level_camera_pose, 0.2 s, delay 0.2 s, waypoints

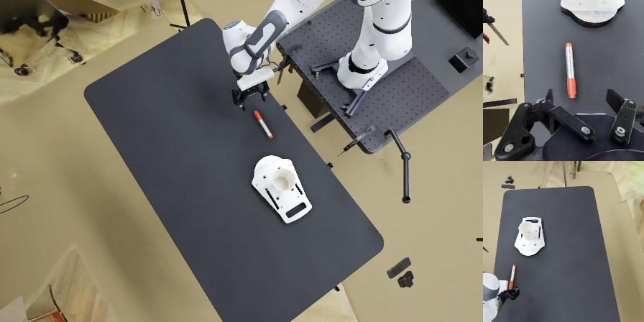R 51 1211 541, 26 82 -51, -89 -1 -46, 88. Camera 1284, 0 97 25, 100 0 0
R513803385526582449411499454088

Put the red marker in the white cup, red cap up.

R514803386527582450412500453088
